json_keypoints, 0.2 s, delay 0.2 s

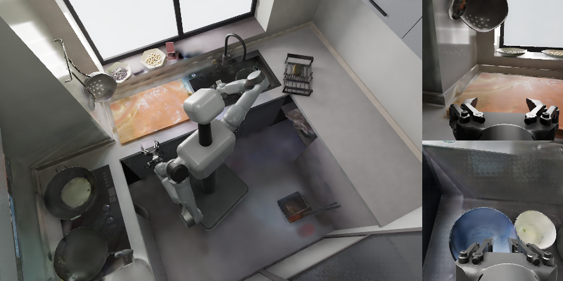R 453 -561 -16, 45 -27 -85, -33 -94 13, 29. L 415 194 173, 95 -19 -24, -19 -98 3, 89. Camera -395 335 1776, 28 -27 -92, -69 -72 0
{"right": {"points": [398.8, -528.4, 85.4, 461.1, -538.2, -19.5, 445.1, -584.0, -13.4]}, "left": {"points": [300.2, 216.4, 201.0, 404.2, 139.9, 174.1, 424.9, 247.3, 171.1]}}

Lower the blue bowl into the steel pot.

{"right": {"points": [419.0, -430.8, 48.2, 479.4, -434.9, -58.3, 470.8, -483.6, -49.5]}}
